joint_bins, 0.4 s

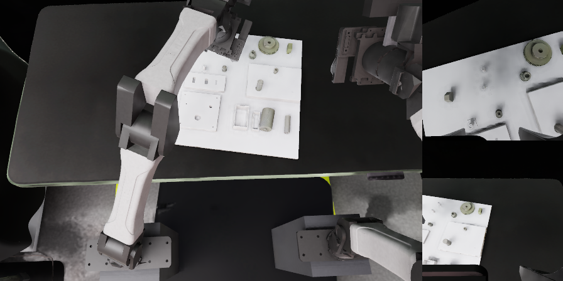R joints 0 73 72 -40 0 -1, 341 -252 236, 75 0 -66, 1 -100 1, 74. L joints -26 138 131 -53 -1 0, 495 13 91, 45 -19 -87, -43 -90 -2, 74. Camera -8 54 786, 35 -1 -94, -4 -100 0

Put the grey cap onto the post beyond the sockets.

128 128 128 128 128 128 255 128 129 130 127 127 127 255
